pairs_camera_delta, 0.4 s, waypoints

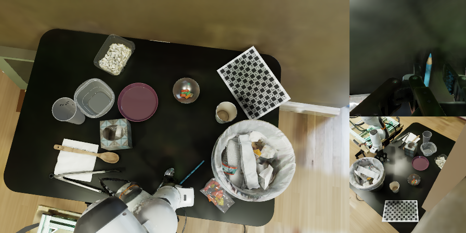R 17 297 1131, 19 4 98, -69 -71 16, 33. Camera 1188, 0 -22 -98

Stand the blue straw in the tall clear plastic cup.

position x=+6 y=+0 z=+7 rotation rx=-0.4 ry=+0.5 rz=+0.3 grip=+1
